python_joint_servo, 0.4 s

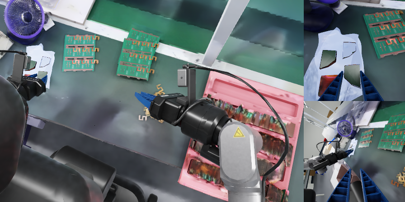R joints -3 -54 7 -113 71 -62 73, 292 -103 229, 13 89 -43, 51 -43 -74, 20. L joints 16 48 -42 -122 -28 57 7, 255 290 20, 65 18 -74, 25 -97 -1, 34. Camera 135 -205 871, 23 11 -97, 41 -91 0
right.servo_j([-0.054, -0.941, 0.126, -1.980, 1.242, -1.087, 1.279])
right.gripper.move(0.020)
left.servo_j([0.278, 0.845, -0.735, -2.121, -0.492, 0.991, 0.117])
left.gripper.move(0.034)

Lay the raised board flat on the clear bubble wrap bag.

left.servo_j([0.276, 0.843, -0.735, -2.119, -0.485, 0.990, 0.115])
left.gripper.move(0.046)
